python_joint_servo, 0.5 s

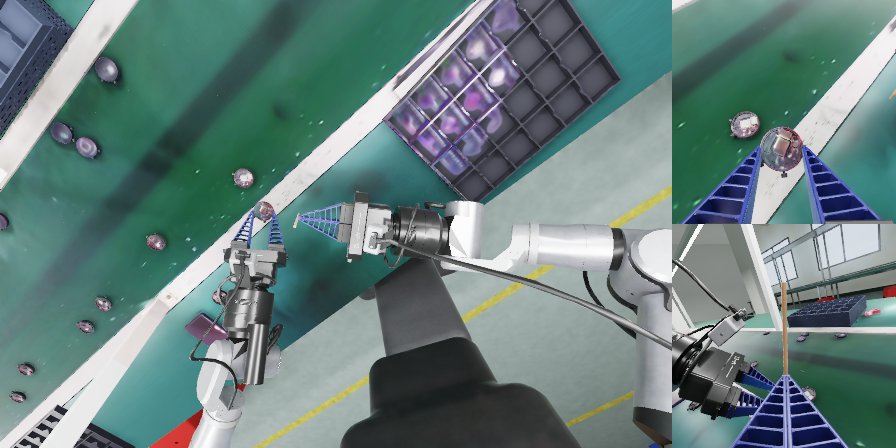R joints -38 -40 79 -97 112 28 75, 339 102 167, 49 87 4, 85 -47 -25, 2. L joints 7 60 -31 -123 9 29 54, 342 203 68, 68 -36 -64, -46 -89 0, 41. Camera 536 -40 706, -39 16 -91, -38 -93 0
right.servo_j([-0.659, -0.691, 1.384, -1.692, 1.946, 0.486, 1.312])
right.gripper.move(0.002)
left.servo_j([0.115, 1.040, -0.540, -2.154, 0.163, 0.510, 0.942])
left.gripper.move(0.041)

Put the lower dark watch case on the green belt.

right.servo_j([-0.658, -0.691, 1.382, -1.701, 1.946, 0.486, 1.311])
right.gripper.move(0.000)
left.servo_j([0.112, 0.964, -0.461, -1.971, 0.155, 0.474, 0.888])
left.gripper.move(0.022)
